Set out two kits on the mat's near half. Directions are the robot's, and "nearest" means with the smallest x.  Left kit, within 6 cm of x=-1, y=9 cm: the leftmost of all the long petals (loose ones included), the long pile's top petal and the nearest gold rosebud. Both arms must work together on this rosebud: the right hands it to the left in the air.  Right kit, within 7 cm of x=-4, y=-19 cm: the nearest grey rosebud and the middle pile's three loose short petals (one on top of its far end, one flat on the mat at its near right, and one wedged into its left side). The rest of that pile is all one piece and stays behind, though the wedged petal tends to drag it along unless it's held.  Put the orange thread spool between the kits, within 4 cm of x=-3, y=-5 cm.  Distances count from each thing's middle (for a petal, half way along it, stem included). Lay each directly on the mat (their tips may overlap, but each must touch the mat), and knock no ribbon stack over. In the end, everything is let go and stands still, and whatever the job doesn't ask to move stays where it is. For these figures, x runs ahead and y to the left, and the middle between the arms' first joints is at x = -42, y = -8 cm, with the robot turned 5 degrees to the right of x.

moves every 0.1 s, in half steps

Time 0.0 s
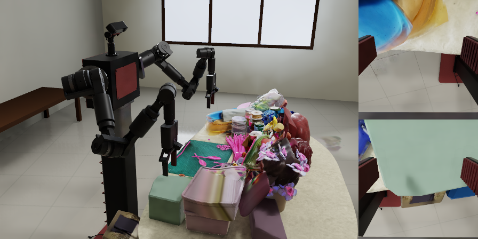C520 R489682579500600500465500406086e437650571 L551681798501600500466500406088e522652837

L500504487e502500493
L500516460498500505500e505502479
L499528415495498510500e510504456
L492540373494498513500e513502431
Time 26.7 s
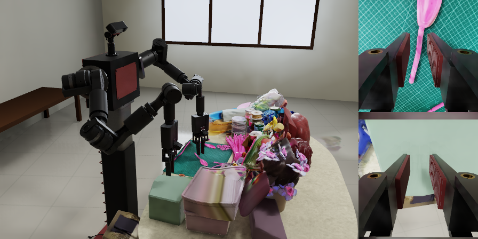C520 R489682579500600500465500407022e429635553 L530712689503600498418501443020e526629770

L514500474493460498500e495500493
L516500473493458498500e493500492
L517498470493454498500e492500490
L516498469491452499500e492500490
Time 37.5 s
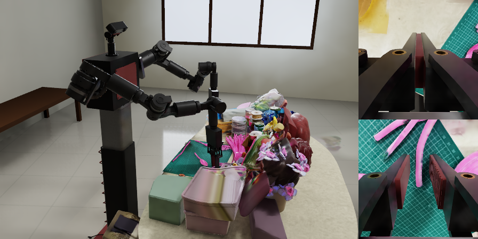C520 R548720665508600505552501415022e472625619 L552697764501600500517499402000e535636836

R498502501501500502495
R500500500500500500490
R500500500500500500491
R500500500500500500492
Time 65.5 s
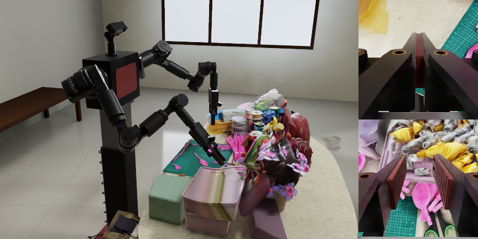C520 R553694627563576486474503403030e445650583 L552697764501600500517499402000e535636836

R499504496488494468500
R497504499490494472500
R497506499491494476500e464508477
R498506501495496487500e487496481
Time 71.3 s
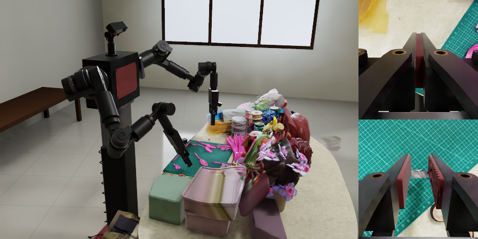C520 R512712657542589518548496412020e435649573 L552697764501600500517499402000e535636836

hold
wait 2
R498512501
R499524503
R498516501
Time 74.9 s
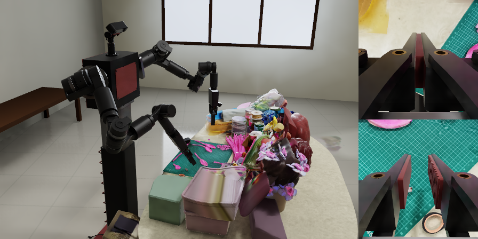C520 R518708654547584525543503410019e435638562 L552697764501600500517499402000e535636836

R523500481509506495500
R520504480509508495500
R522500479509506495500
R520500480509506495500e487476475
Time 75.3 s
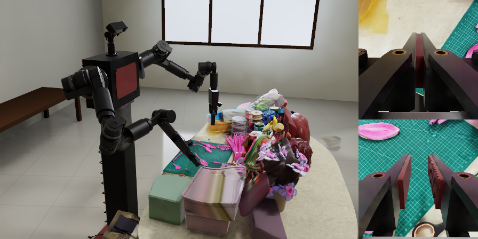C520 R523708650552580529539508408019e430637557 L552697764501600500517499402000e535636836

R520500480509508495500e489476476
R520502480509506495500
R523500481509506495500
R522500479509506495500
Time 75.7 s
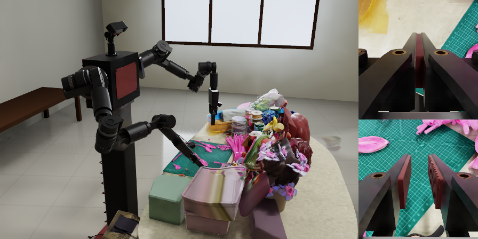C520 R527708647556577531535512407019e428634554 L552697764501600500517499402000e535636836

R523500481509506495500
R520502480509508497500
R521500482511508496500e489486487
R523500481511506494500e491484486
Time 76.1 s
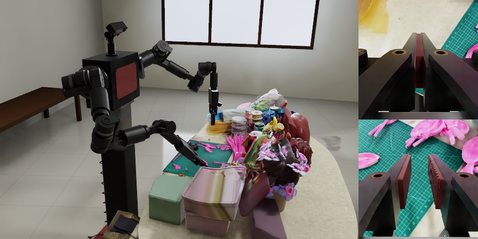C520 R533707643562571534531519407019e424633551 L552697764501600500517499402000e535636836

R522502479509506495500
R520502480509506495500
R521500482509506495500
R521500482509506495500
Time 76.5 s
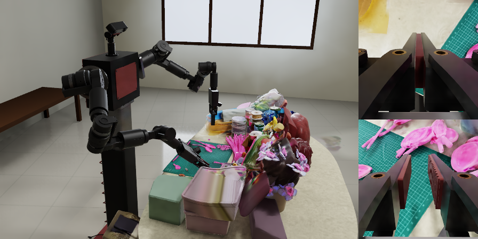C520 R537707640566566536528524407019e421632550 L552697764501600500517499402000e535636836

R520500484507506495500
R518500485508506497500
R515500488508504497500
R513500489506504498500
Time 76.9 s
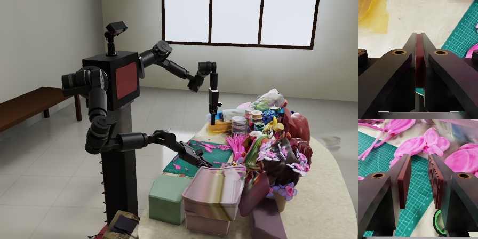C520 R540707637569563537525528407019e420633549 L552697764501600500517499402000e535636836

R513500489506504498500
R511500490505504496500
R509502490503504497500
R508500493504502499500e503492497
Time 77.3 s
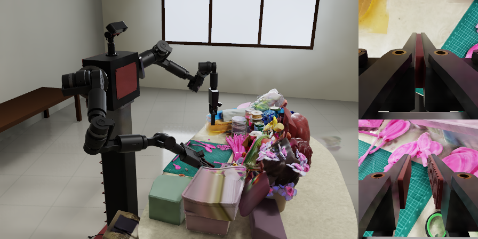C520 R543707635571560537523530408019e419633549 L552697764501600500517499402000e535636836

R509498495504502499500e505488496
R504502494
R507500495502502499500
R507500495504502499500
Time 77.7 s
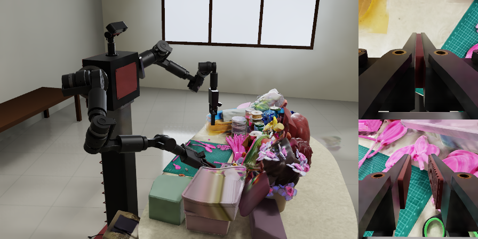C520 R544707633572559538522532408019e419632549 L552697764501600500517499402000e535636836

R505500496
R505500496502502499500
R505500496
R505500496501502497500
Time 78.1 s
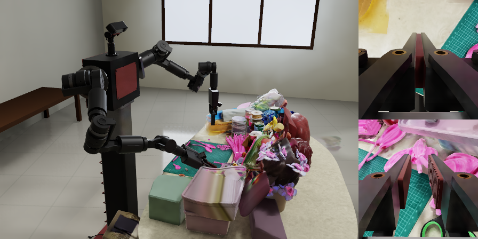C520 R545707633573558537521533408019e419632549 L552697764501600500517499402000e535636836

R503500497
R503502497502500499500
R505500496
R505500496502502499500
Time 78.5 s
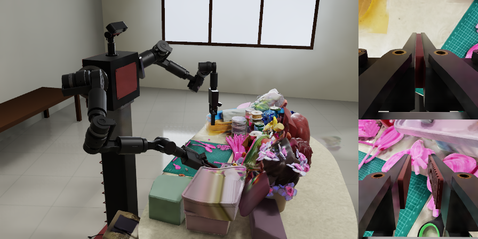C520 R546707632573557538521534408019e419632549 L552697764501600500517499402000e535636836

R503500497
R502500499504502499500
R504500499
R504500494
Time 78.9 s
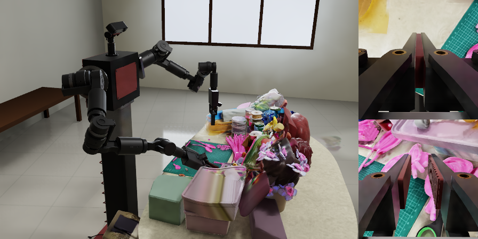C520 R547707631574555537520535408019e418632549 L552697764501600500517499402000e535636836

R505500496
hold
hold
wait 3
R510514505502500499500e505512509
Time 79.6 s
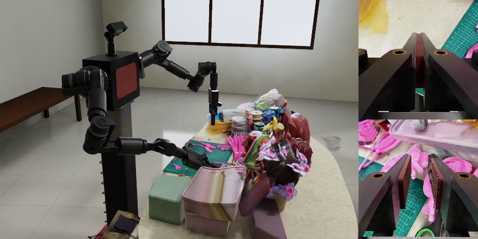C520 R548708630574555537520535408019e419633549 L552697764501600500517499402000e535636836

R528538518e519532529
R528544524e525534534
R514522516e515518518
R505504507
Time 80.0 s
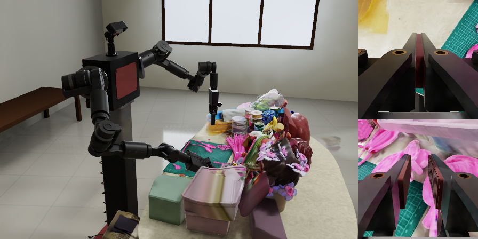C520 R552714633575555538520536409019e422637553 L552697764501600500517499402000e535636836

hold
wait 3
R500504500
R503506501
R503508503
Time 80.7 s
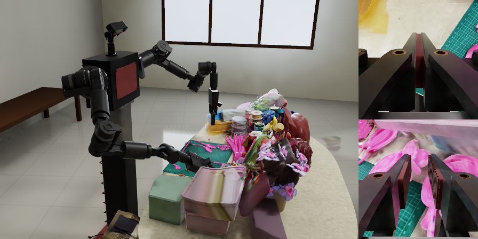C520 R552715633575555538520535409019e422638554 L552697764501600500517499402000e535636836

R504506505
R503504501500500500495
R500500500500500500495
R500500500500500500495
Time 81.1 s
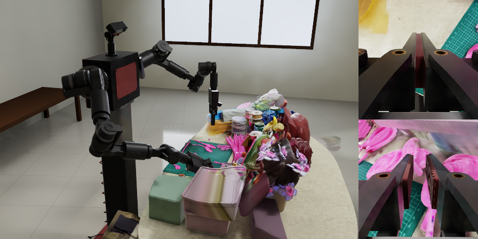C520 R553715634575555538520536409014e423638554 L552697764501600500517499402000e535636836

R500500500500500500495
R500500500500500500495
R500500500500500500495
R500500500500500500495
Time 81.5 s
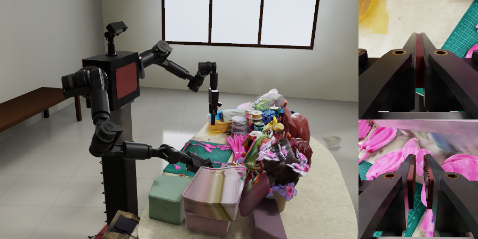C520 R553715634575555538520536409008e423638554 L552697764501600500517499402000e535636836

R500500500500500500495
R500500500500500500495
R492490501500500500508
R485482501
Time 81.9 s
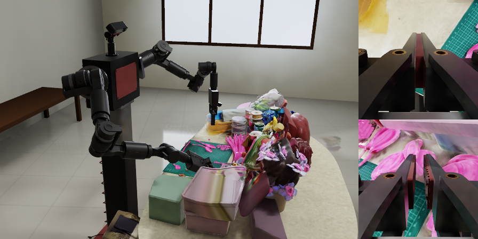C520 R552714635574555538520537409008e422638554 L552697764501600500517499402000e535636836

R485482501
R483484500
R478484499
R478484497
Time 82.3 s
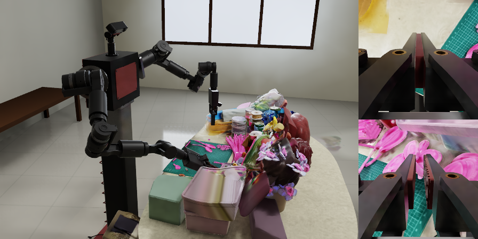C520 R548710636574554539520537409008e419638553 L552697764501600500517499402000e535636836

R484490497
R484490497
R480486499
R483488500
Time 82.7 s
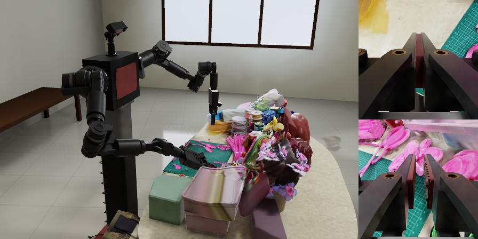C520 R544707635574554539520537409008e416637551 L552697764501600500517499402000e535636836

R491494499
hold
hold
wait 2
R487500522497492497500e504496499
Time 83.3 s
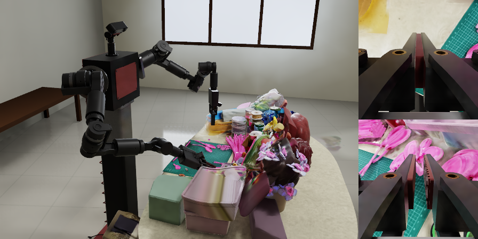C520 R543707636574554539521536409008e415636550 L552697764501600500517499402000e535636836

R451498575489472493500e514480493
R406498621482452492500e527460486
R379496629481444490500e530448483
R378498604484450491500e526448484
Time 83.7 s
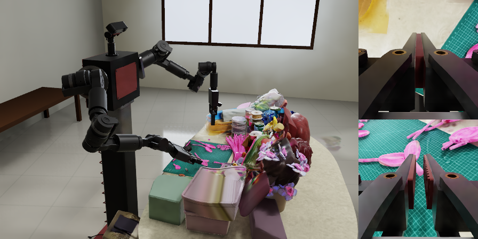C520 R526707655564555553549523416008e419630548 L552697764501600500517499402000e535636836

R414500561492468495500e517462488
R463500522497486499500e507484495
R492500503
hold
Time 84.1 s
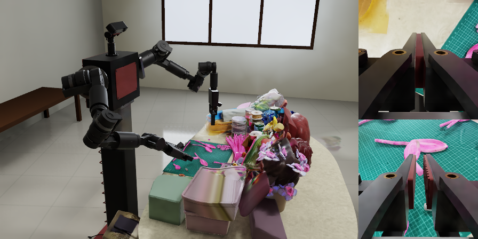C520 R515707664557556560562519424008e421625547 L552697764501600500517499402000e535636836

hold
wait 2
R500512500
R500524500
R500520500
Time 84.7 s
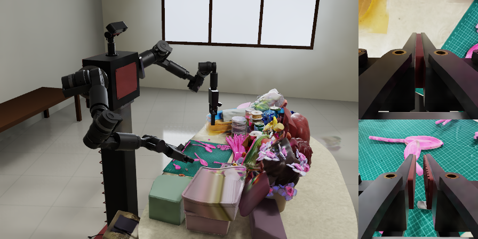C520 R516709662557556560562518423008e421626547 L552697764501600500517499402000e535636836

R499520503
R499522503
R498516501
R498512501
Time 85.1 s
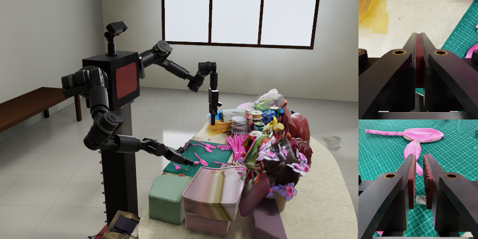C520 R515713663557556560561519423008e421628548 L552697764501600500517499402000e535636836

R501514502
R501510502500500500516
R500502500500500500516
R500500500500500500512
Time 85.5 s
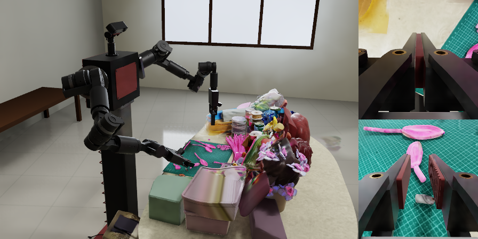C520 R515715663557556560561519423021e421628548 L552697764501600500517499402000e535636836

hold
hold
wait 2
R500488500
R500478500
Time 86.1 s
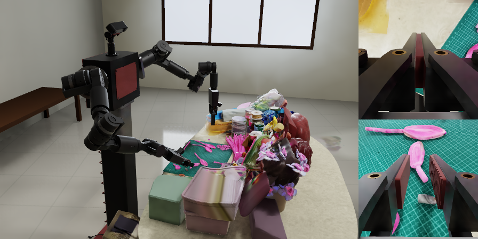C520 R515713664557556560562519424022e421628548 L552697764501600500517499402000e535636836

R500474500
R500472500
R500478500
R500480500
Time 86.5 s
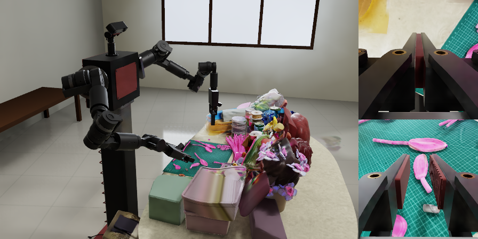C520 R515708664557556560562520424022e421627547 L552697764501600500517499402000e535636836

R499478498
R500486500
hold
hold
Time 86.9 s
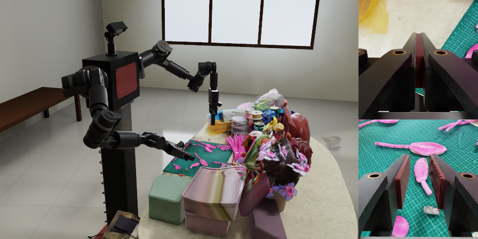C520 R515705664557556560562519424022e421626547 L552697764501600500517499402000e535636836

hold
R506500504499500498500e497512503
R522496513495500493500e495534515
R541492519491500488500e494560530
R561486521488504485500e489584546
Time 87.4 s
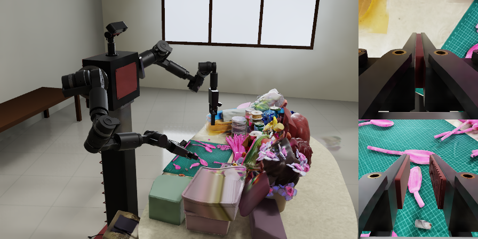C520 R522705665561556557562511423022e420634551 L552697764501600500517499402000e535636836

R578486504488510485500e482600562
R589486481484516486500e474606575
R586494450485524493500e469602586
R574504422484528497500e464592590
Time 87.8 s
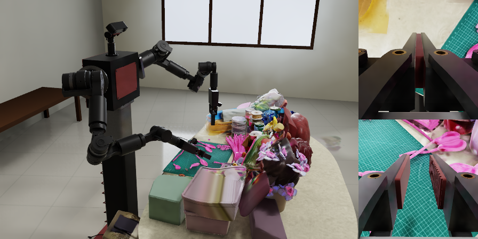C520 R539703658571557541553495415022e415654566 L552697764501600500517499402000e535636836

R556518403487532505500e462580588
R534528400488530509500e467562578
R515528414493524509500e471544562
R504520445496514506500e481526537
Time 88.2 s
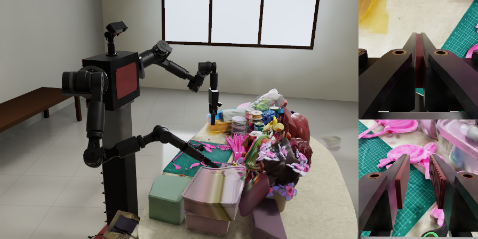C520 R545708640574563523537490408022e409666580 L552697764501600500517499402000e535636836

R501508478499506503500e493510515
R501502496
hold
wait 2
L498500501500500500522
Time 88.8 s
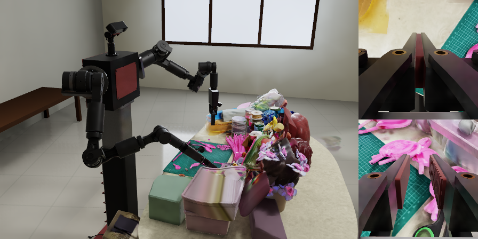C520 R545709638574564521536490407022e408667582 L552697764501600500517499402000e535636836

L500500500500500500522
L501500502500500500518
hold
hold
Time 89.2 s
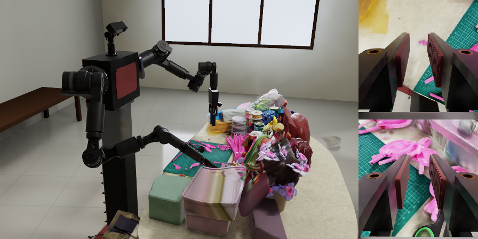C520 R545709638574564521536490407022e408667582 L552697764501600500517499402021e535636836

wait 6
L501502491498502501500e501502496
L500508466495504504500e503506480
L501516432491508505500e504508458
L502522399488510507500e505512437
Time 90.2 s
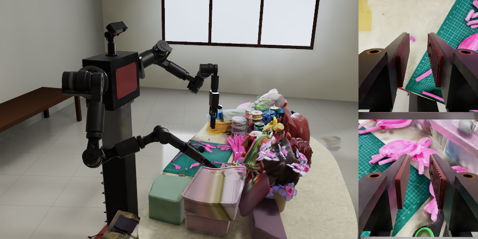C520 R545709638574564521536490407022e408667582 L552700755497600495512496401021e535637830

L499526373486514507500e504512418
L495528353484516508500e502510401
L491526335483518506500e500504389
L486522326482522504500e494498379
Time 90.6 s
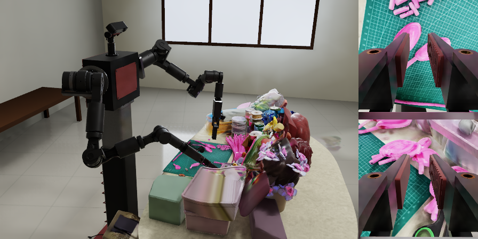C520 R545709638574564521536490407022e408667582 L551706724491598484499484401021e535639811

L480520322484524502500e487490375
L477518325485524499500e481482373
L473512333486524497500e472476376
L471508344489522493500e466472383
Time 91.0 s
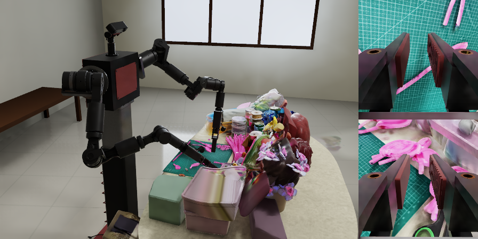C520 R545709638574564521536490407022e408667582 L547710689489596476481474405021e531636786

L472506359490522491500e464468394
L473502380491522488500e463470409
L479500401493518488500e462472424
L482498421494514489500e467476439
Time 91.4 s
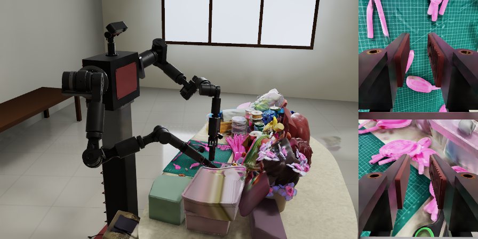C520 R545709638574564521536490407022e408667582 L542711665493596471465471411021e524630768

L486498443495510491500e474482458
L493498469498506494500e485488476
L498498488e493494488
L499498496
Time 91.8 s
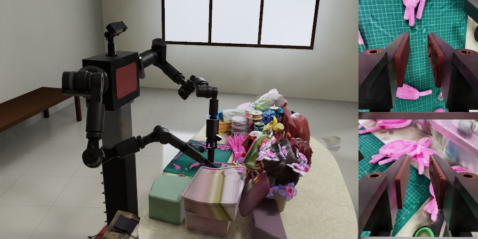C520 R545709638574564521536490407022e408667582 L541711659495595470460471413021e520627762

hold
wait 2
R504504501 L500506500
R510508503 L499512498
R511508502 L499516498
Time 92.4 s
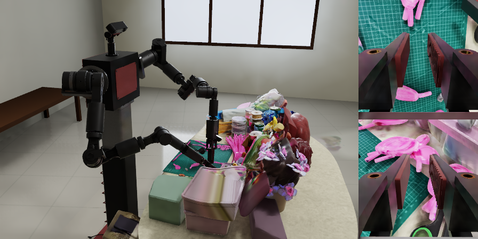C520 R546711638574564521535490407022e408667582 L541711659495595470460471413021e520628762

R509508501 L497514499
R507508502 L499512498
R505508502 L500512500
R505506502 L500510500e505492502
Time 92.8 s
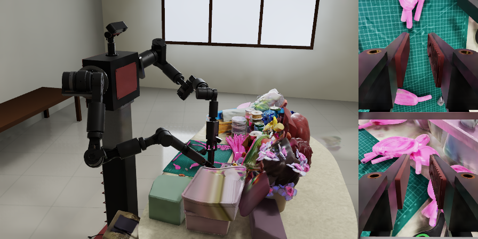C520 R548712638574564521535490407022e409667583 L540713658495595470460470413021e519628761

R504506501 L501508497e506490500
R504506501 L504508501
R504504501 L503506501
R503504501 L502504499
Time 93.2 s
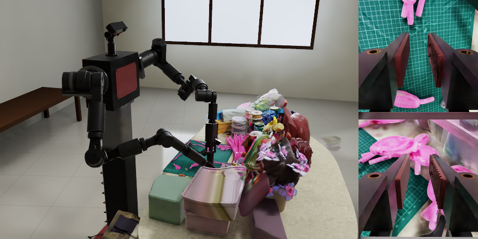C520 R548713638574564521535490407022e410667583 L540716658495595470460471413021e519627761

R503504501 L504504499
R503506501 L504504499
R500504500 L501504497
R500504500e503496490 L501504497
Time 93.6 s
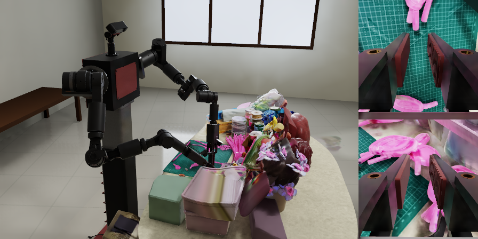C520 R549714638574564521535490407022e410668584 L542717659495595471460471413021e519627761

R503504501e504494492 L502502499e506488500
R501504502 L502502499e507488502
R500504500
R500504500
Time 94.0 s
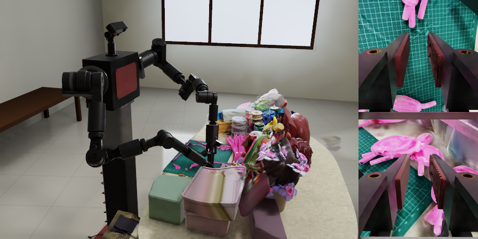C520 R549714639574564521535490407022e410667583 L540718658495595471460471413021e519626760

R502504499
R502504499
R500504500
R501506502
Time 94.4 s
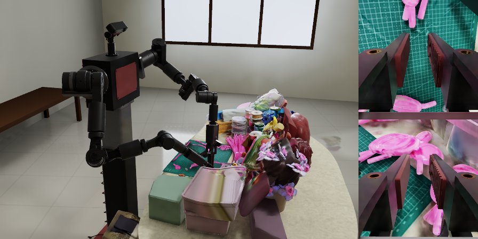C520 R549716638574564521535490407022e410667583 L540718658495595471460471413021e519626760

R501504502
R500502500500500500494
R500500500500500500494
R500500500500500500488
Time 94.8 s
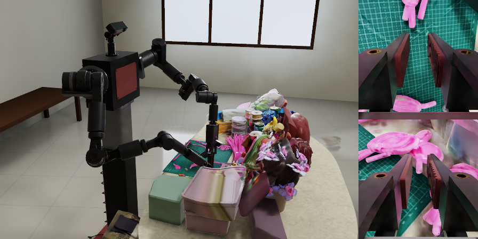C520 R549716638574564521535490407015e410667583 L541718658495595470460471413021e519626760

R500500500500500500490
R500500500500500500492
R500500500500500500495
R500500500500500500495
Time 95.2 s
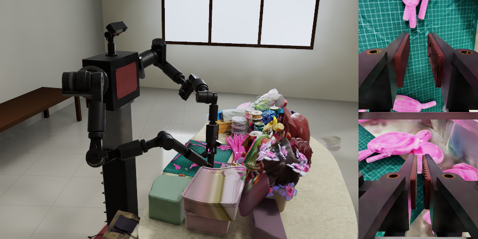C520 R549716638574564521535490407005e410667583 L540718658495595470460471413021e519625760

R500500500500500500495
R500500500500500500504
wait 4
L506500500
L511502500
L513504500
L513504500
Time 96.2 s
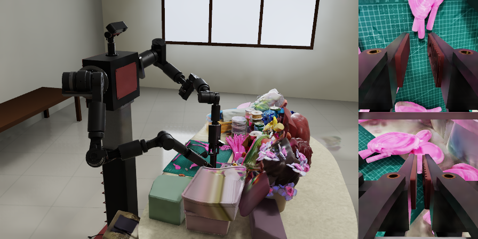C520 R549716638574564521535490407005e410667583 L544718659496596471460472413021e519625760

L508506499
L504508501
L502506499500500500494
L500502500500500500494
